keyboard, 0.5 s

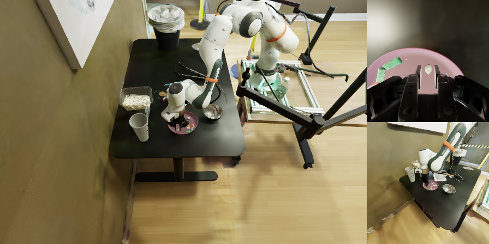R -30 1014 712, 2 100 4, -100 2 7, 24. Camera 1037, 0 80 60, 100 0 0

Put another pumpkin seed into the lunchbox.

> a1 f12 s1
